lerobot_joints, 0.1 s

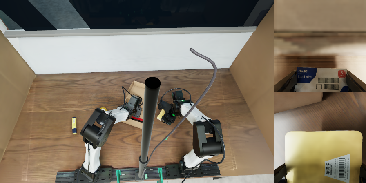R joints 3 92 54 -38 -14 -47, 312 -190 75, 21 26 -94, 80 -61 1, 79. L joints -34 113 62 -5 -4 -9, 388 1 34, 50 -25 -83, -41 -91 2, 51. Camera -119 28 1008, 56 -4 -83, -5 -100 1
{"right_j1.pos": 2.7, "right_j2.pos": 91.9, "right_j3.pos": 54.1, "right_j4.pos": -38.4, "right_j5.pos": -14.4, "right_j6.pos": -47.4, "right_grip.pos": 86, "left_j1.pos": -33.7, "left_j2.pos": 113.3, "left_j3.pos": 62.2, "left_j4.pos": -5.3, "left_j5.pos": -3.8, "left_j6.pos": -8.8, "left_grip.pos": 55}

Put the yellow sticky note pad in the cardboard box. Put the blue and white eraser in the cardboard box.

{"right_j1.pos": 2.7, "right_j2.pos": 91.9, "right_j3.pos": 54.1, "right_j4.pos": -38.4, "right_j5.pos": -14.4, "right_j6.pos": -47.4, "right_grip.pos": 68, "left_j1.pos": -33.7, "left_j2.pos": 113.9, "left_j3.pos": 61.0, "left_j4.pos": -4.7, "left_j5.pos": -4.8, "left_j6.pos": -8.7, "left_grip.pos": 69}
